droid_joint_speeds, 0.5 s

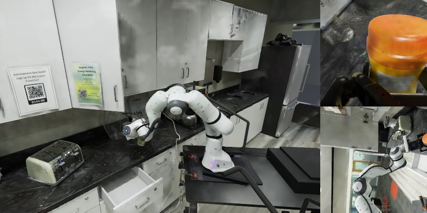R joints 25 45 -39 -111 -42 131 -38, 539 -290 130, -21 -82 -52, -92 35 -18, 73. Camera 302 1081 883, 6 -94 -33, -100 -7 0

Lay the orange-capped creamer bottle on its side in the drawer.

[0.04, -0.06, 0.13, 0.08, 0.22, -0.12, 0.04, 0.63]
